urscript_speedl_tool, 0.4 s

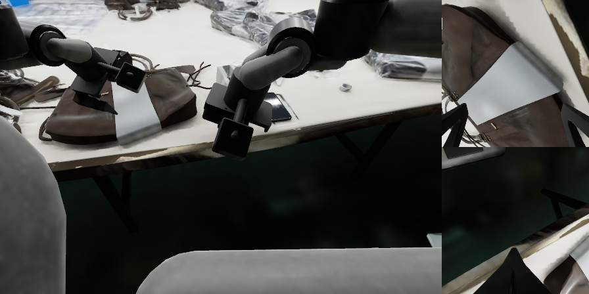R 8 277 284, -28 96 1, -94 -27 20, 0. L -232 281 448, 17 89 43, -32 46 -83, 89. Base. Camera 452, 1 71 70, 100 -1 0

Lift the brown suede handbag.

speedl(in_tool([0.000, 0.000, 0.000, 0.00, 0.00, 0.00]), a=5) # right
rq_move(255) # right
speedl(in_tool([0.000, 0.000, 0.000, 0.00, 0.00, 0.00]), a=5) # left
rq_move(2) # left
set_base([0.046, 0.022, 0.000])
